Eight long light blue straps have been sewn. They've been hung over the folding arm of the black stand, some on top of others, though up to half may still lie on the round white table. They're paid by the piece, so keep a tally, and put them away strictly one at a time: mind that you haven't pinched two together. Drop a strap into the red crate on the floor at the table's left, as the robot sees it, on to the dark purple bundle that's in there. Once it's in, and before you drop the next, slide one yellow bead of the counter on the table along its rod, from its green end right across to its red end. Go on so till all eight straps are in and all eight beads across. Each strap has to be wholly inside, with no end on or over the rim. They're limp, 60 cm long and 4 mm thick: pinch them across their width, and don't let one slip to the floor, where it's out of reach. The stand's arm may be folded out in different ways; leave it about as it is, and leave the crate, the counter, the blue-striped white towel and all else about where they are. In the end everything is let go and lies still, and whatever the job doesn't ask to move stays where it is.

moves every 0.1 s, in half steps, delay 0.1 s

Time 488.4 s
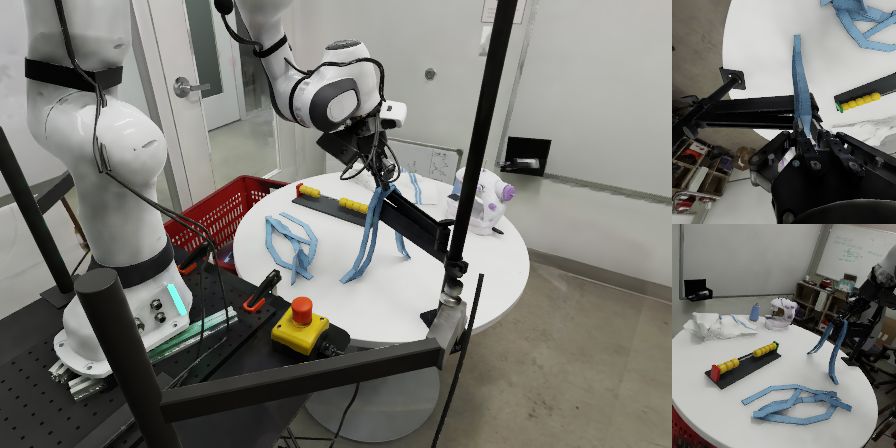C533 R531612462530594516452500588019e445476405

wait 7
R500494500
R500488500
R500470500497500505490
R498456500494500511490
R490422514489500520490
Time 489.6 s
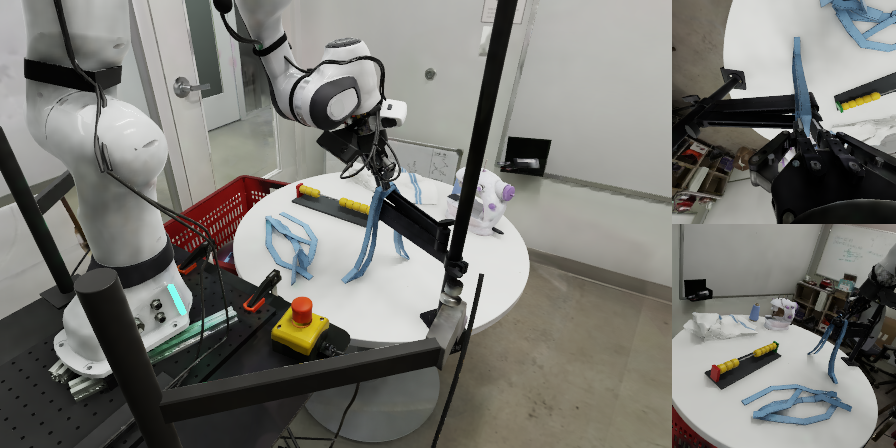C533 R530611462529594516452500588019e444475404

R487394529486500525490
R486400537486498525490
R487420539486500525490
R491454530486500525490
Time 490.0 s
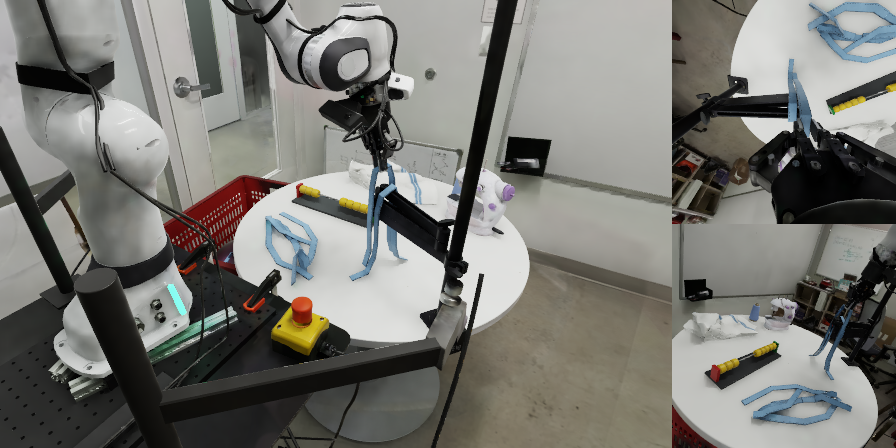C533 R528598464517598510451500587019e439472398

R494478525486502523490
R500494522491502516490
R506504521496500511490
R508510521497500507490
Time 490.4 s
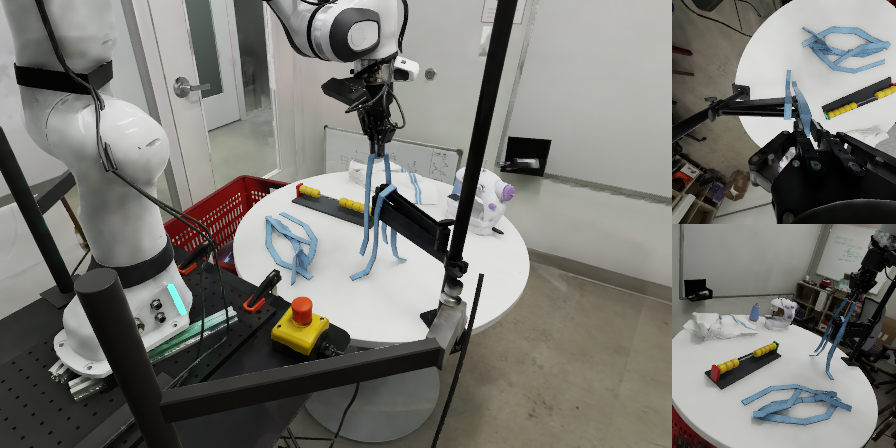C533 R526592465508600504452500588019e438471398

R507512519
R507510519
R507508519
R509506515
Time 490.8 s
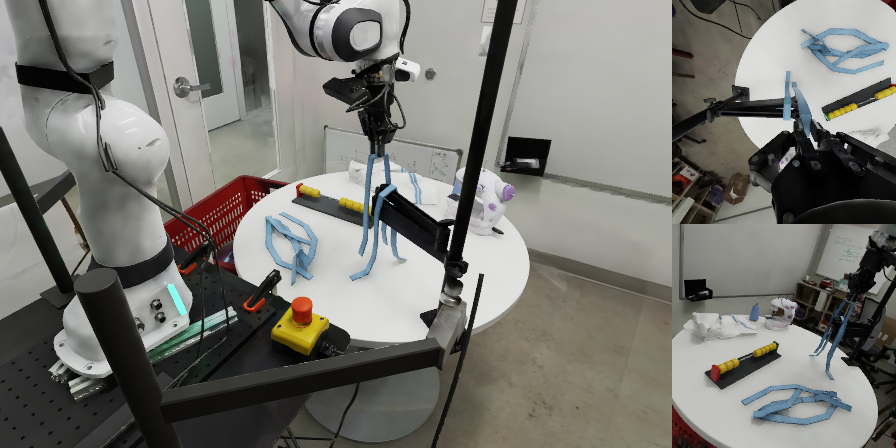C533 R526593466507600503452500588019e439472399

R508504509
R507502503
hold
R501498496
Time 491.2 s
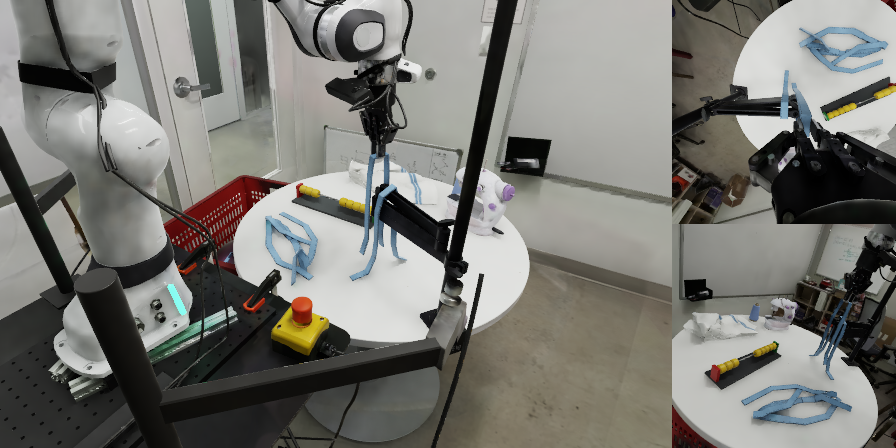C533 R527594468506600503452500588019e440473401

R499498496
R497498496
R498498498
R496498499
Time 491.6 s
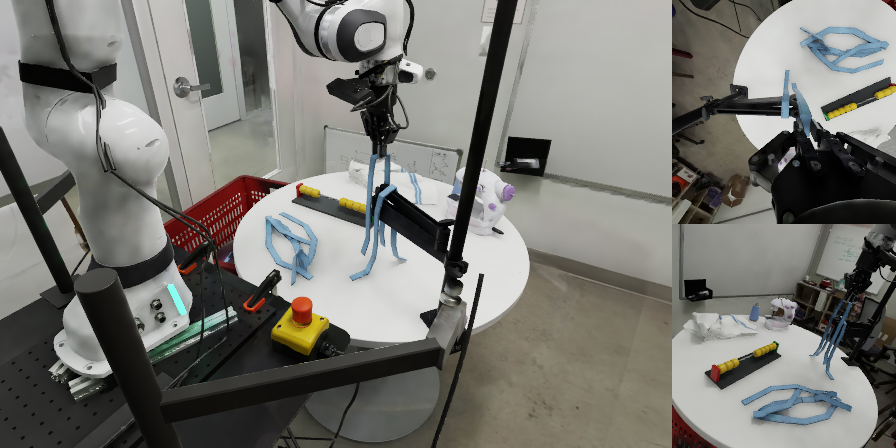C533 R527594468505600503452500588019e441473401

R496498499
R498498498
R498498498
R498498498
R498498498
R498498498
R498498498
R498498498
R497498496
R497500496
R495500497
R495502497
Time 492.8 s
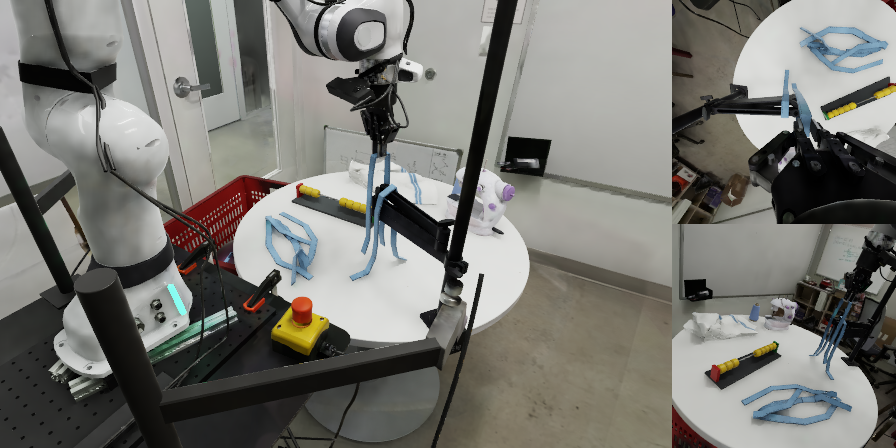C533 R527594468506600503452500588019e441473401

R498500498
hold
hold
hold
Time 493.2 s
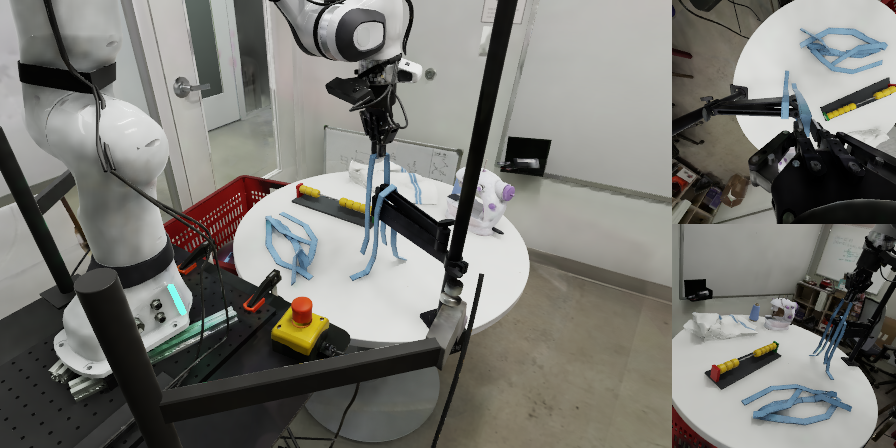C533 R527594468505600503452500588019e440473400

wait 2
R500490500
R500478500
R500448500
R500420500
R504382501498500502490
R506354501
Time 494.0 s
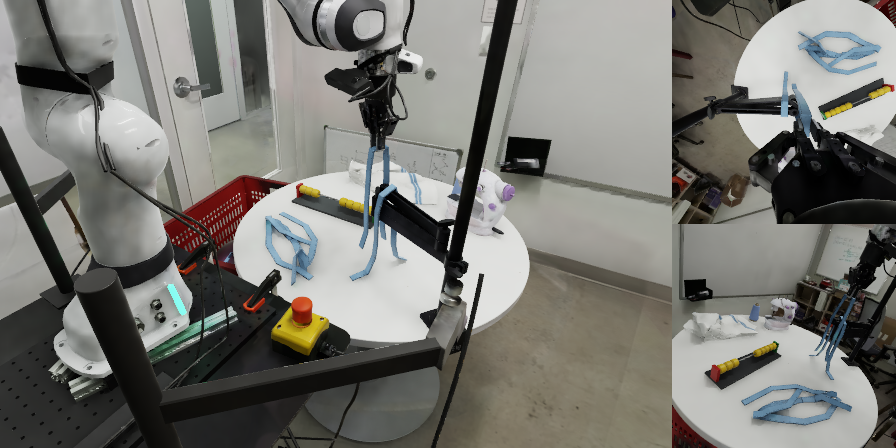C533 R526587468504600504452499588019e438471397

R509328503494500501490
R509314503494500501490
R505308507492502501490
R500310514492502501490
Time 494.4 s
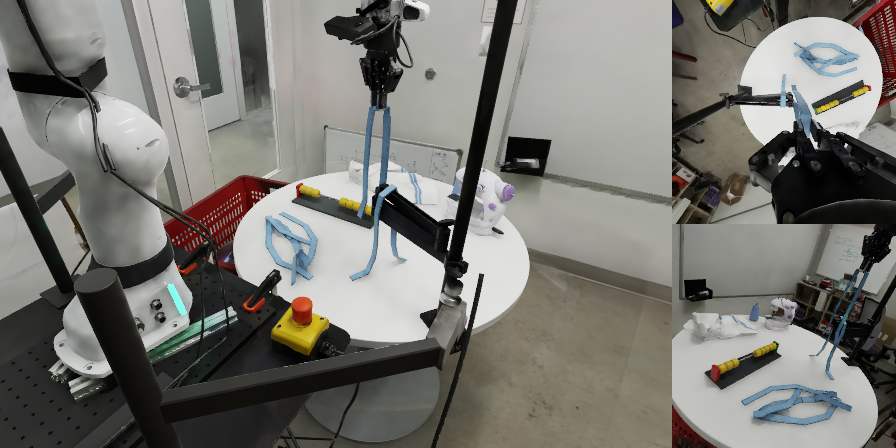C533 R524562468501600504451497587019e433469391

R489318528492502499490
R477324543492504499490
R444362573490504500490
R418398598492506499490
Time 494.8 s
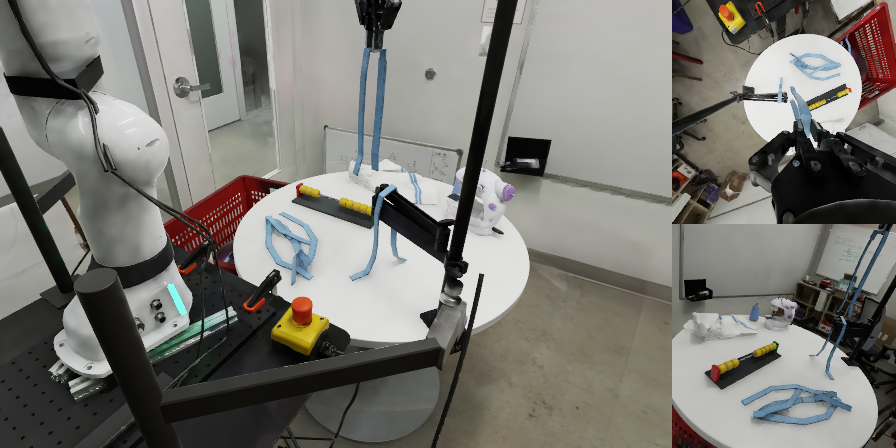C533 R519533470499600504449496586019e430468388

R395454620491506497490
R385496630491506497490
R381530631493504497490
R383548630493506497490
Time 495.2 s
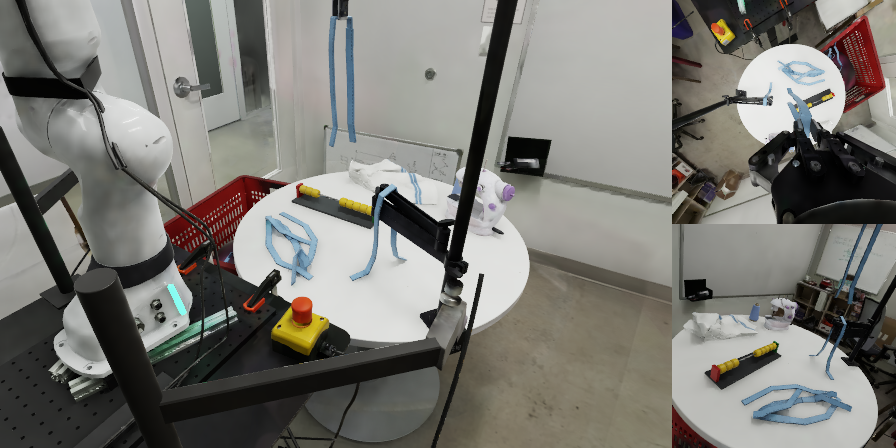C533 R500523486498600502448497586019e428468391

R387564628495506497490
R389574629497506496490
R391582629499506496490
R389586631499506496490
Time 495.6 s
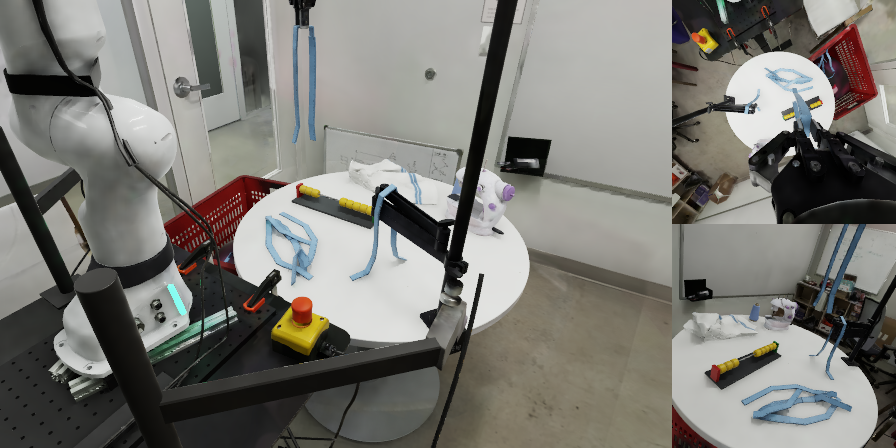C533 R479530504498600500447499585019e427469396

R387586632501506496490
R385586632501504496490
R386586634501504496490
R388584636501504496490
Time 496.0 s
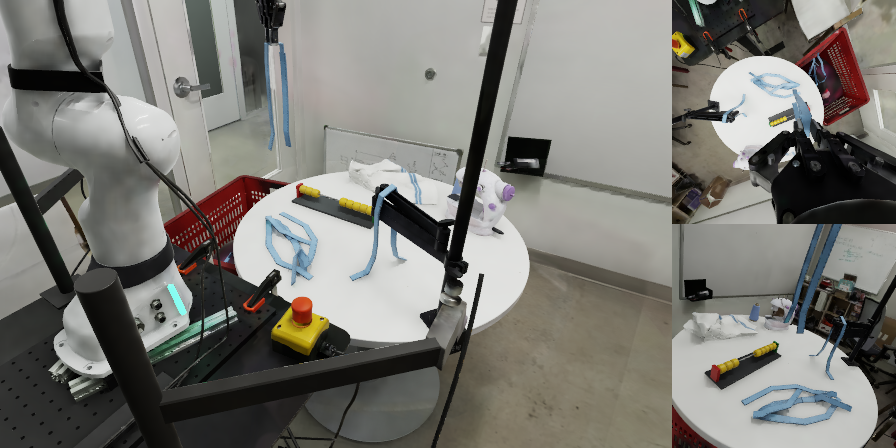C533 R458542520497600499446499584019e426471405

R389582642501504496490
R390582646501504494490
R392590647501506494490
R392598647501506494490
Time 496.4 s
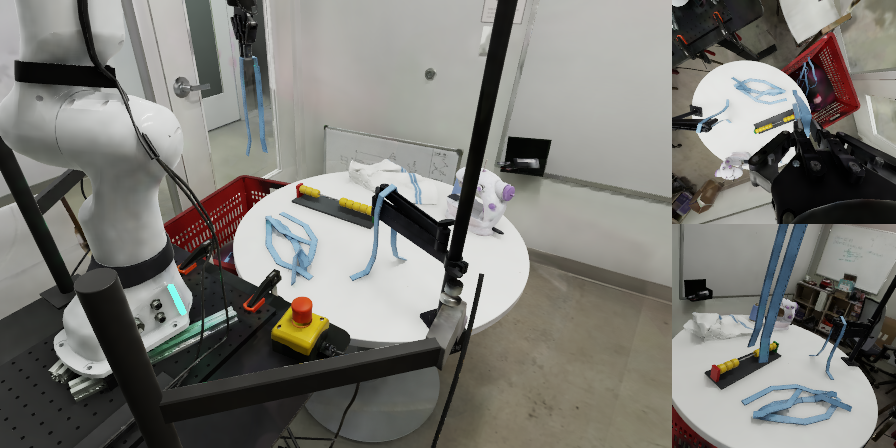C533 R438553536497600499445499584019e425476417

R397614642501504494490
R401628639503504493490
R411646630503504495490
R418658622503506495490
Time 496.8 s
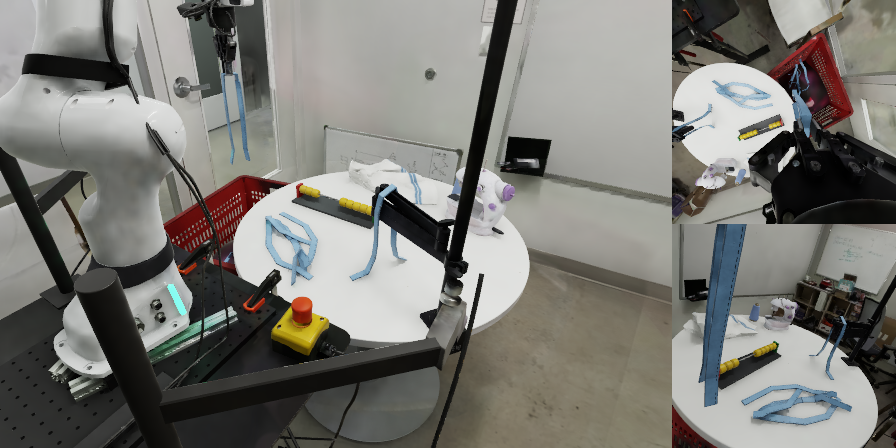C533 R420567552498600499444500583019e423486433

R427670613505506495490
R433678605507504495490
R442668596509504494490
R448654586513504496490
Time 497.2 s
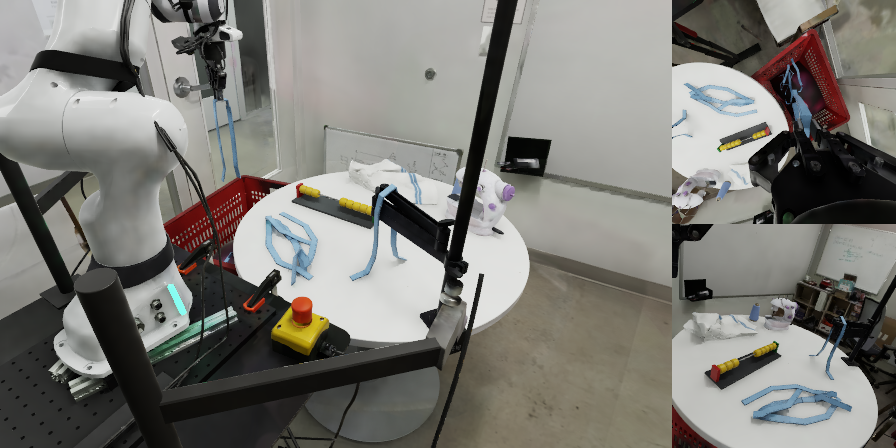C533 R409587562497600499444499583019e420498445

R462622574515506495490
R472598562517506495490
R484570548513506494490
R491550538509504492490
